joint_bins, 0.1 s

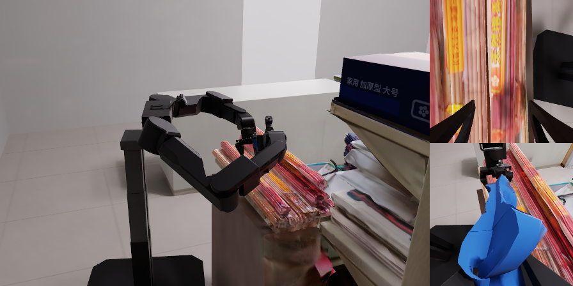R joints -64 47 49 -89 -100 52 67, 543 -143 -52, 0 85 -52, 100 0 -1, 29. L joints 81 -44 -89 104 81 -17 -66, 527 113 -197, 8 -33 -94, -98 -22 0, 65. Torso joints 100. Base. Camera 204 -1620 516, 8 94 -34, 100 -9 0

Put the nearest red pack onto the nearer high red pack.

128 128 128 128 128 128 128 0 126 128 127 128 122 130 132 169 128 128 128 128
